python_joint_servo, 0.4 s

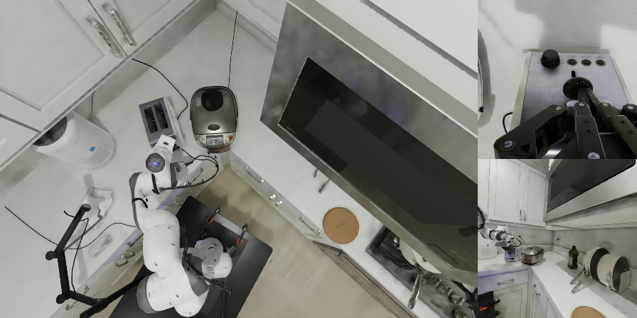R joints 25 -14 28 -140 14 153 -12, 345 444 143, 26 35 -90, -80 60 0, 0. Camera 250 -32 1289, 20 12 -97, 51 -86 0
arm.servo_j([0.429, -0.242, 0.481, -2.447, 0.253, 2.670, -0.218])
arm.gripper.move(0.000)

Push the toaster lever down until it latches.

arm.servo_j([0.413, -0.162, 0.501, -2.479, 0.208, 2.764, -0.173])
